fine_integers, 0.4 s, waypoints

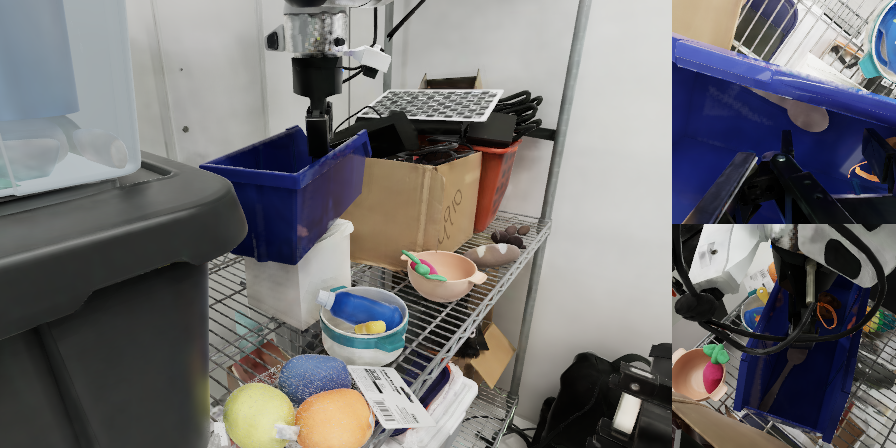R 800 -94 233, 4 -6 -100, -66 75 -7, 56. Camera 350 344 380, 65 -67 -36, -73 -69 -1
79995,-9396,23312,-11021,29235,-1077,5573

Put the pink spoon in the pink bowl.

81049,-9865,16369,-11271,28899,-567,5633
